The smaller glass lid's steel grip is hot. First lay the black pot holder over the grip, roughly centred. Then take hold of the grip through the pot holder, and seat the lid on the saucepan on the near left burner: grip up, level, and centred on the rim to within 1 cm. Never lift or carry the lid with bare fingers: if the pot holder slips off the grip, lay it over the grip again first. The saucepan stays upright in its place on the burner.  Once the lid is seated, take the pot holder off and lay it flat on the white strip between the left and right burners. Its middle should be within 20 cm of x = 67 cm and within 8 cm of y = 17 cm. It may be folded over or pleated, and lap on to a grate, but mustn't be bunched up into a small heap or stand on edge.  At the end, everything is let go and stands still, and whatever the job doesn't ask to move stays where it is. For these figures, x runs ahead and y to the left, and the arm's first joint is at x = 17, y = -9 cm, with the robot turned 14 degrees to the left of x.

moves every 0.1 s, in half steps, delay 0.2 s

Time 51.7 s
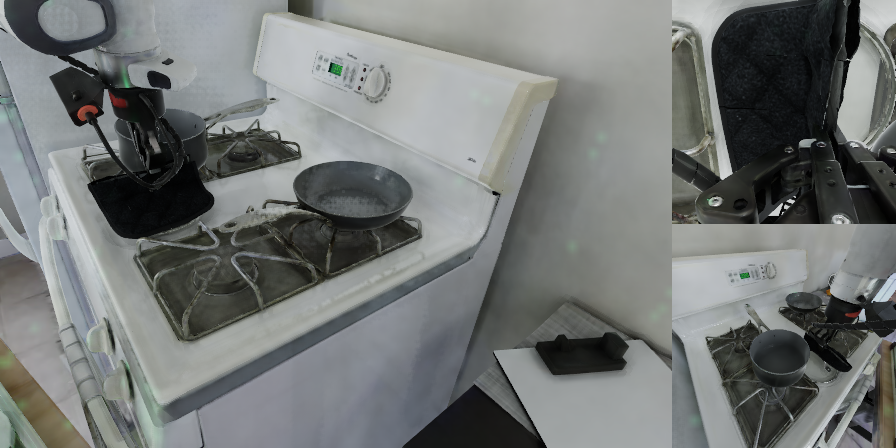C533 R426587413496599509438490578006e376459321

R504514496492458500495
R502514498492458500495
R500514498492458500495
R498516498494458502495
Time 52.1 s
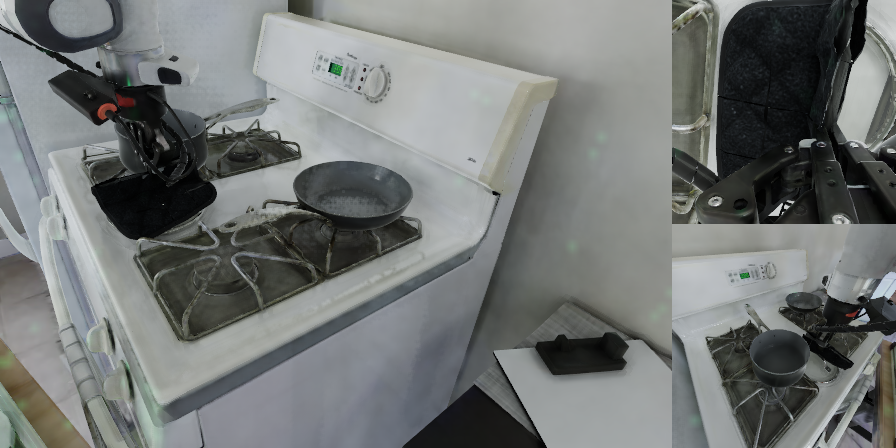C533 R426587413497600506424494564006e378459322

R498514498494468504495
R496514498496480504495
R496514498496490506495
R494512500496494506495
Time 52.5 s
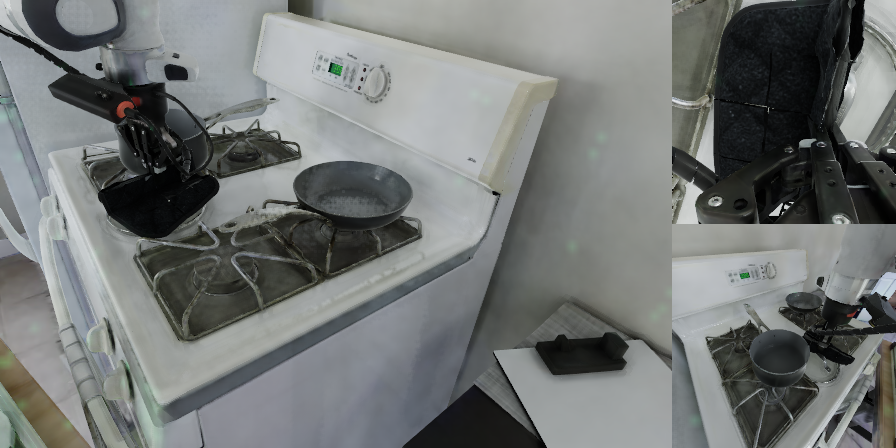C533 R427587413497600504415496552006e380458322

R494512500496494504495
R494512500496496504495
R494512498496496504495
R494512498496496504495
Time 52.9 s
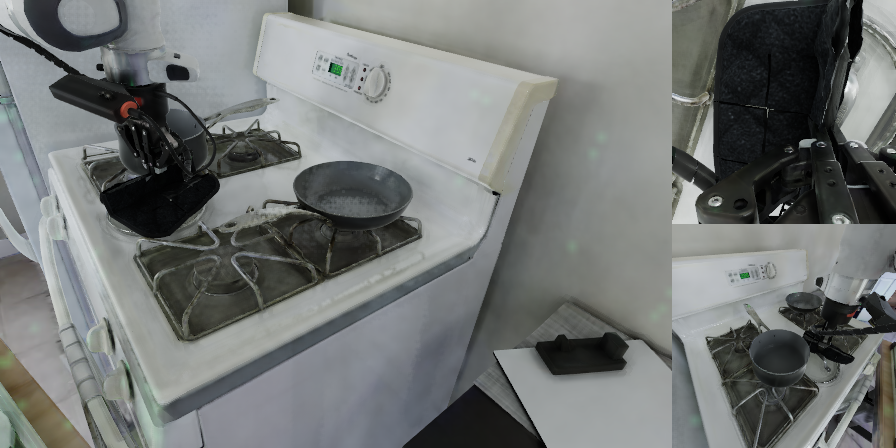C533 R427588413497600504414496551005e380458322

R494512498496496504495
R492498500498508506495
R490482503498518508495
R488474507501530510495
R485466511503540510495
R481468519507544510495
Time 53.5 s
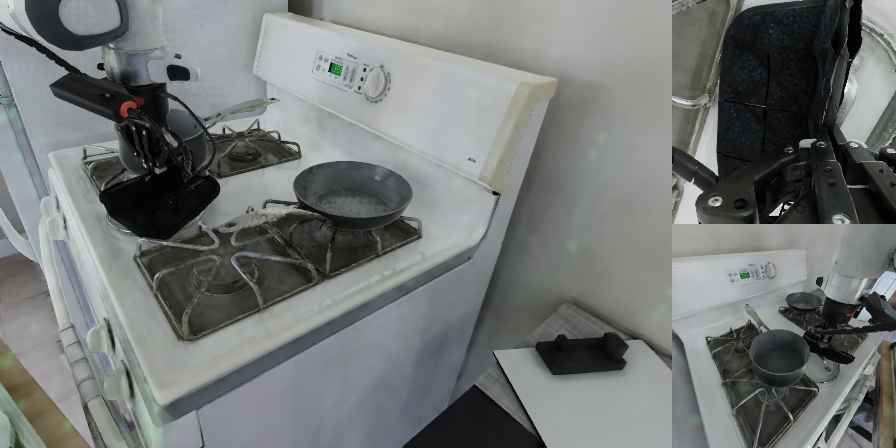C533 R427587413495600504417494555005e380458322

R481470525511546509495
R483476525513546509495
R487482525513548509495
R495490520512546507495
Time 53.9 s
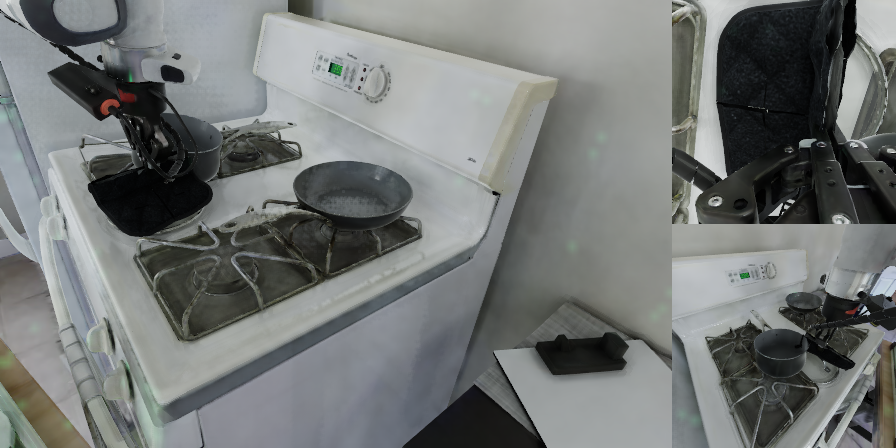C533 R423585416489599509430486570005e379458321

R501496518512544505495
R505506512510532501495
R508512508506520500495
R510518505504512498495
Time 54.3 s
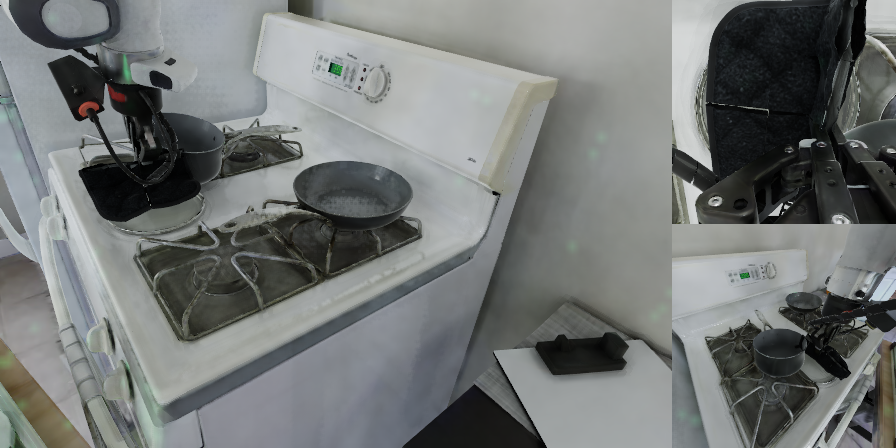C533 R420585418486598517445478581005e379458321

R508522508502510498495
R512518503502510498495
R516512497502512498495
R521508491500512498495
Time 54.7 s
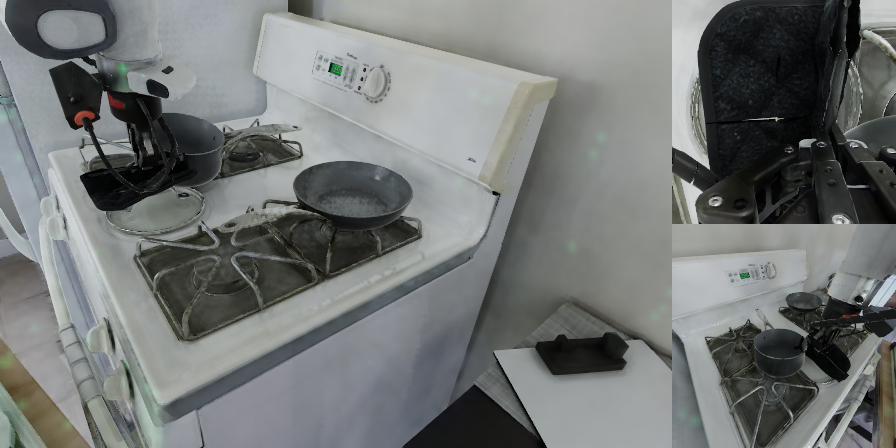C533 R420588418486597518447477582005e380458321

R525504486500514498495
R527502484500514498495
R531502480500514496495
R535502476500514496495
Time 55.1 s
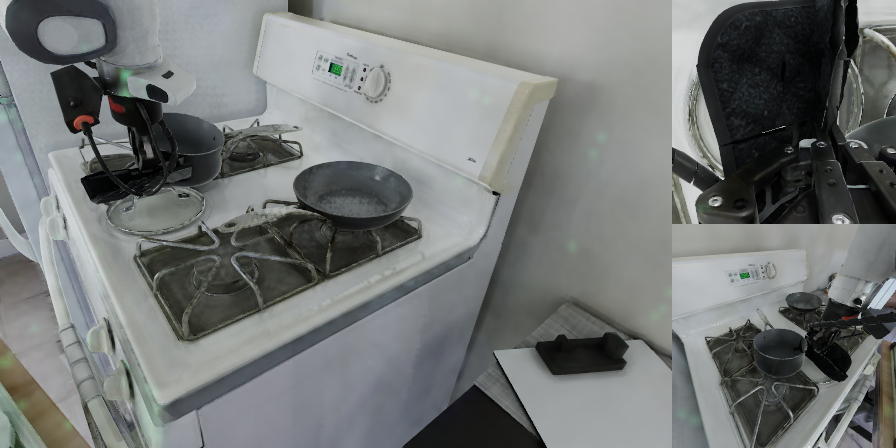C533 R420588418486597519449476583005e381458321

R536500474500516496495
R533498478500514494495
R529496482500510494495
R525496486500508494495
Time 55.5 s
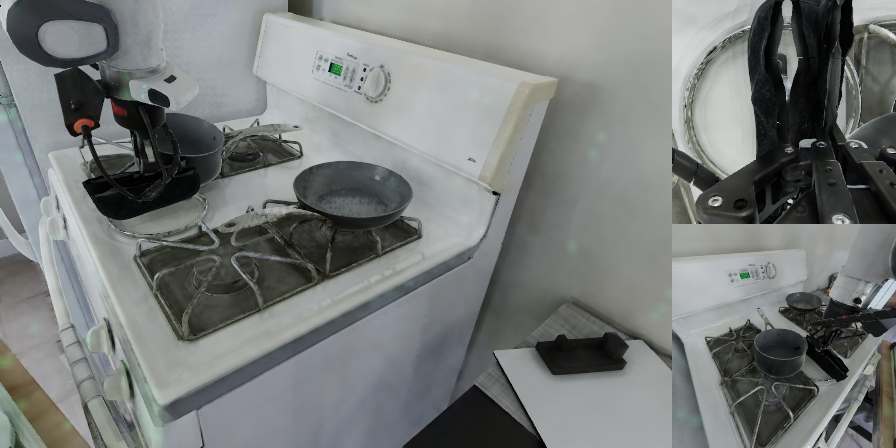C533 R422589416486597520453476585005e381458321

R523494489500508494495
R521494489500508494495
R521494489500508494495
R519494491500506494495
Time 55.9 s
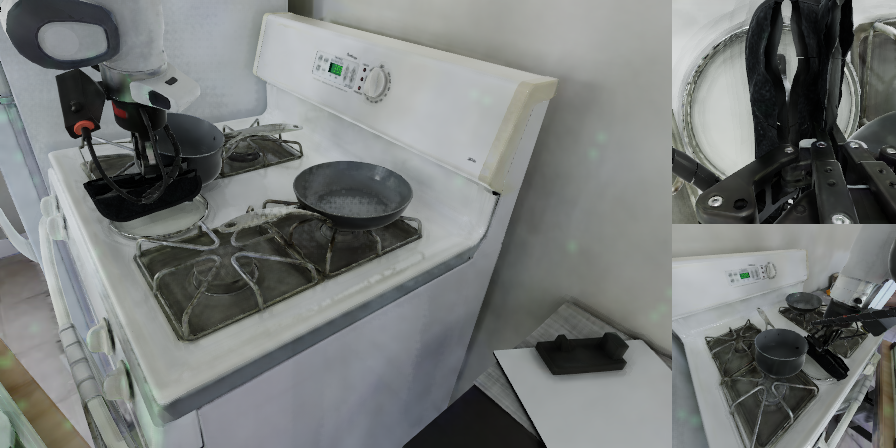C533 R423589415486597520454476585005e381458321

R512494495500504496495
R506496498
hold
hold
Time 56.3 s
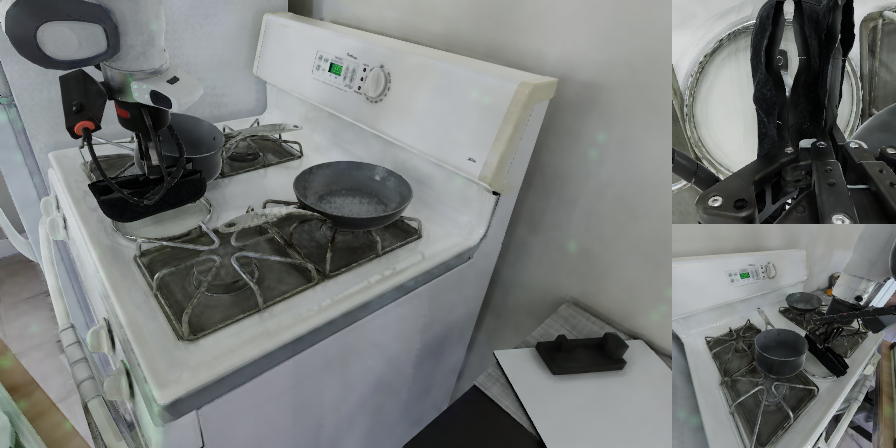C533 R426589414489597520455477587005e379458320

hold
hold
hold
hold
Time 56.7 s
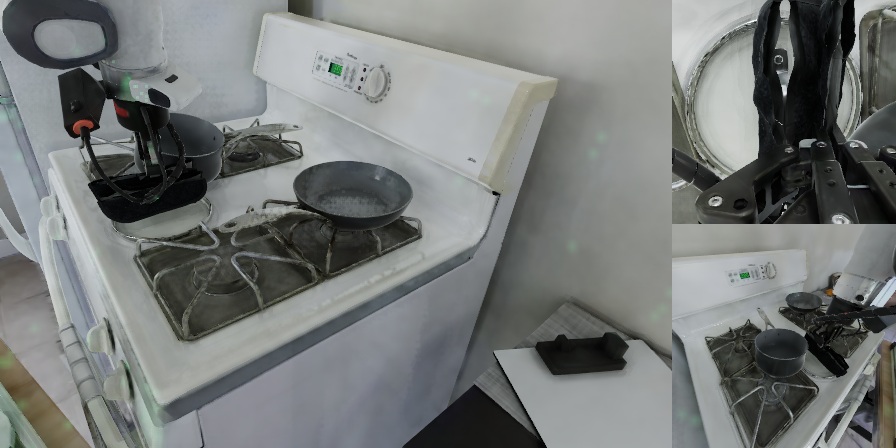C533 R425588414489597520455477587005e379458320

hold
R488498499494498496495
R476494495488496493495
R464496494479496489495
R456494495475494487495
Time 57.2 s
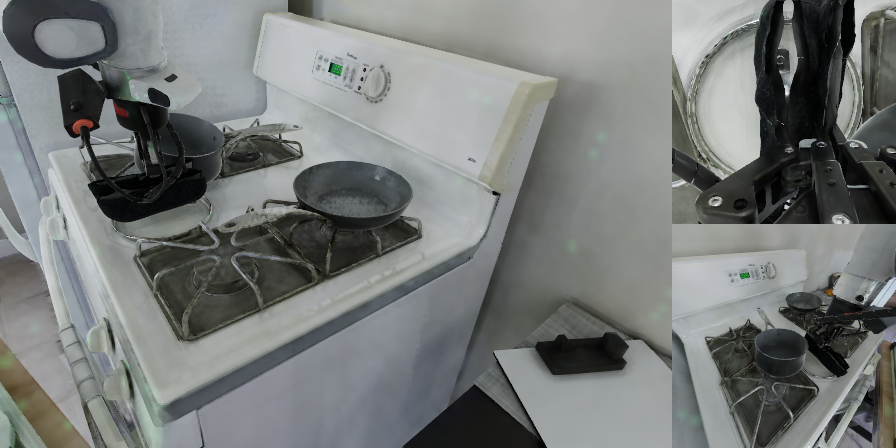C533 R425589414491598518454480587005e378458320

R456496495473496486495
R464496496475498487495
R476498495477498489495
R486502499477500489495
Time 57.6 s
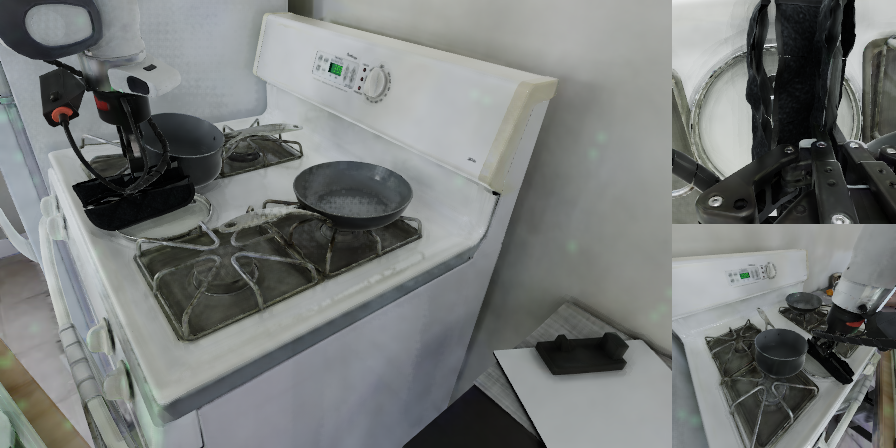C533 R418589413497600506451493587005e374460320

R490506503475500489495
R492506506477500491495
R494500508486500497514
R494496508492500500513
